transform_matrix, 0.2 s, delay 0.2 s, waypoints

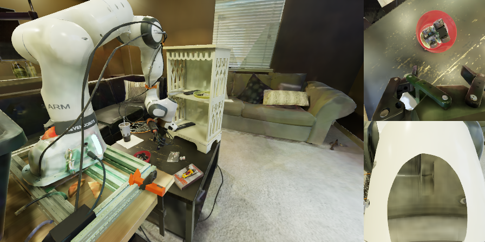R 442 67 114, -20 29 -93, 56 82 13, 85. Camera -204 -507 674, 79 45 -41, 49 -87 0
matrix: -0.802 0.563 -0.202 0.442 0.499 0.816 0.293 0.067 0.329 0.134 -0.935 0.114; gripper: 0.085

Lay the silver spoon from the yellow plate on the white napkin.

matrix: -0.991 0.114 -0.076 0.483 0.107 0.989 0.100 -0.003 0.086 0.091 -0.992 0.110
